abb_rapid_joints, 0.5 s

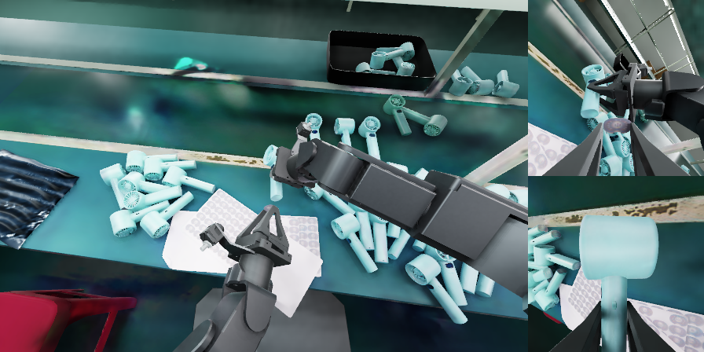R joints -34 21 64 -101 -88 -61 34, 509 -5 137, 29 44 -85, -6 -88 -48, 22. L joints -20 -11 -47 119 53 32 19, 377 16 213, 96 -23 -16, -1 -61 80, 27. Torso joints 39. Base. Camera 217 26 636, 50 0 -87, 0 -100 0
T_ROB_R: MoveAbsJ [-34.1,20.6,63.8,-101.0,-87.6,-60.6,34.0], vmax, fine, tool0;
T_ROB_R: g_MoveTo 22.1;
T_ROB_L: MoveAbsJ [-19.8,-11.4,-47.3,119.3,52.9,32.5,19.5], vmax, fine, tool0;
T_ROB_L: g_MoveTo 27.3;
Set_torso [39.2];
Set_base [0.0,0.0,0.0];

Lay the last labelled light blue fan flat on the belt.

T_ROB_R: MoveAbsJ [-30.4,20.7,56.7,-104.6,-90.4,-67.1,32.5], vmax, fine, tool0;
T_ROB_R: g_MoveTo 0.0;
T_ROB_L: MoveAbsJ [-19.7,-9.4,-47.3,115.3,53.0,31.9,20.8], vmax, fine, tool0;
T_ROB_L: g_MoveTo 23.6;
